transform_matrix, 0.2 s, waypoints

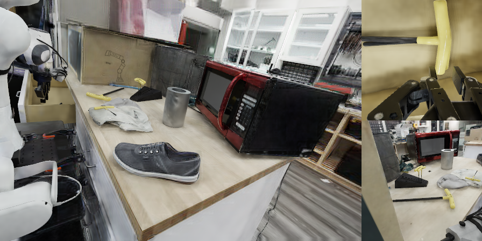R 140 454 -65, -1 20 -98, -35 -92 -19, 29. Camera 127 -662 311, 61 70 -37, 78 -59 19
matrix: 0.938 -0.348 -0.007 0.140 -0.339 -0.918 0.204 0.454 -0.077 -0.189 -0.979 -0.065; gripper: 0.029

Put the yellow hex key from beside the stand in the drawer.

matrix: 0.937 -0.349 -0.013 0.136 -0.341 -0.924 0.174 0.447 -0.072 -0.158 -0.985 -0.063
